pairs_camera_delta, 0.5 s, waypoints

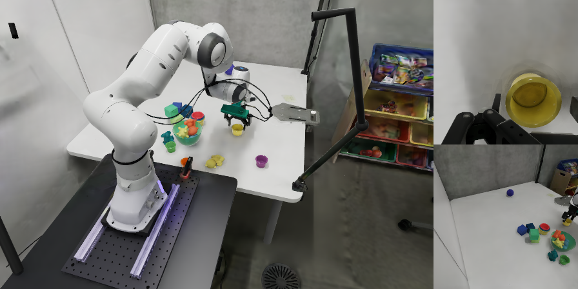R 109 -92 1407, -1 73 68, -91 -29 30, 83. Camera 940, -1 -73 -69

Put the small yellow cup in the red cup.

position x=+2 y=+1 z=+2 rotation rx=+0.3 ry=-0.2 rz=-1.1 grip=-32
